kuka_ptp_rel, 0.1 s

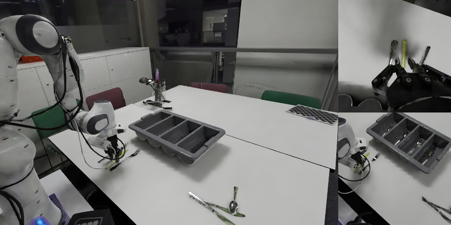R joints 16 18 3 -153 2 170 1, 381 128 15, -2 1 -100, -26 96 1, 35. Camera 35 -645 639, 66 63 -42, 67 -74 -6

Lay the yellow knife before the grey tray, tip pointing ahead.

PTP_REL {A1 -0.02, A2 -0.08, A3 0.00, A4 -0.01, A5 0.00, A6 -0.12, A7 -0.02}
GRIP(33.6)
